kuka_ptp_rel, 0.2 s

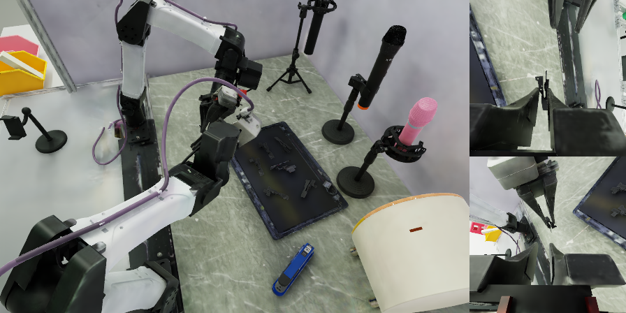R joints 39 68 40 5 -33 32, 197 -5 196, 26 91 -33, 62 -42 -66, 23. L joints -25 107 82 -80 54 70, 210 81 138, -46 -69 -56, -85 16 50, 16. Camera 118 -482 741, 19 59 -79, 96 -29 1

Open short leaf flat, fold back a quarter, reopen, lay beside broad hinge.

R: PTP_REL {A1 1.24, A2 0.65, A3 -0.86, A4 0.84, A5 0.53, A6 0.48}
R: GRIP(21.7)
L: PTP_REL {A1 -0.48, A2 -0.19, A3 -0.01, A4 0.03, A5 0.22, A6 0.00}
L: GRIP(0.0)
